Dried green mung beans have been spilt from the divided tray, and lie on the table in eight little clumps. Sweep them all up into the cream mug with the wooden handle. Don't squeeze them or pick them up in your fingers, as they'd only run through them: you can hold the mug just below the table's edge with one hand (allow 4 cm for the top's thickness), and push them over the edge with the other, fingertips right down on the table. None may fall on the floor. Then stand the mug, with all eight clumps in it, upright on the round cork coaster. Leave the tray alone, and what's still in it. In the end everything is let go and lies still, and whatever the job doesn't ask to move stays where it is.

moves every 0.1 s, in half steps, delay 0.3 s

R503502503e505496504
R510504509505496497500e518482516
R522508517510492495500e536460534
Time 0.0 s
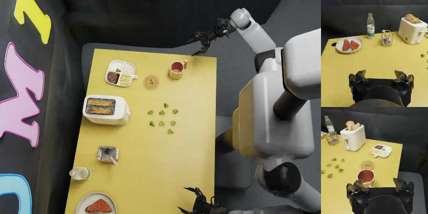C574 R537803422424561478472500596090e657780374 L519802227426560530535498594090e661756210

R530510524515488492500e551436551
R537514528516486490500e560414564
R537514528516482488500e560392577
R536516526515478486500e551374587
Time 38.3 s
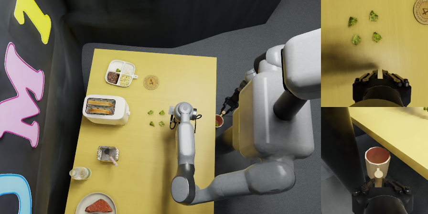C574 R594872343455571446424501565022e683743382 L525843338497598521519480596016e523758233

L469498505500496506500
L460484507
L447468509
L454474507
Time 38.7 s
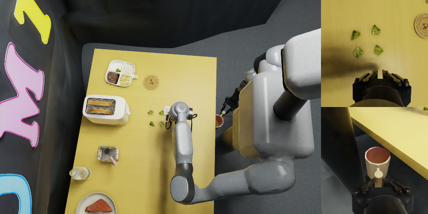C574 R594872343455571446424501565022e683743382 L515843339490597522516480597016e522757233

L480490502
hold
hold
hold
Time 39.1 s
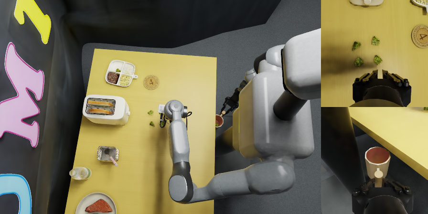C574 R594872343455571446424501565022e683743382 L507839341489597522516480597016e520754235

L472510504
L443518508
L446514505
L444512504
L439516509
L451524504e504512516
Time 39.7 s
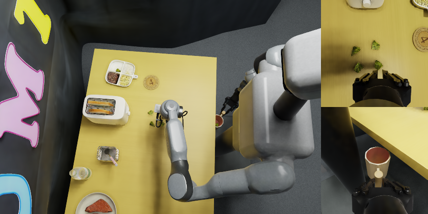C574 R594872343455571446424501565022e683743382 L502841341490597522517480597016e520754236

L477528499e510518507
L504528501
L502520501
L504512499
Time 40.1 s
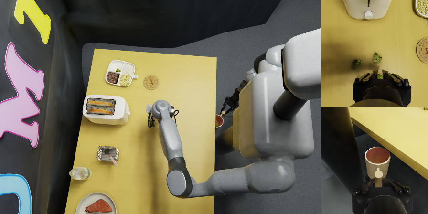C574 R594872343455571446424501565022e683743382 L492845342489597522516480597016e520754240

L511506499
L523502499
L535500496
L552500495501500496500
